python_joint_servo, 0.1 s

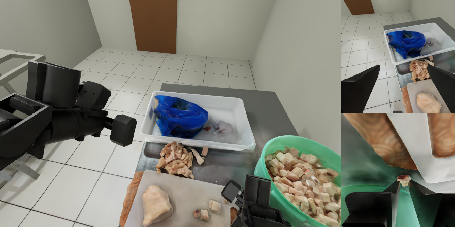R joints 10 104 48 0 19 -155, 406 -216 14, 58 -22 -78, 35 94 0, 15. L joints -1 70 74 -44 1 -1, 354 223 293, 78 -2 -63, -1 -100 1, 86. Camera 143 -25 605, 65 28 -71, 40 -92 0
right.servo_j([0.175, 1.812, 0.837, 0.007, 0.326, -2.711])
right.gripper.move(0.015)
left.servo_j([-0.014, 1.213, 1.296, -0.763, 0.010, -0.010])
left.gripper.move(0.086)

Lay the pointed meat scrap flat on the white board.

right.servo_j([0.204, 1.752, 0.823, -0.044, 0.340, -2.686])
right.gripper.move(0.013)
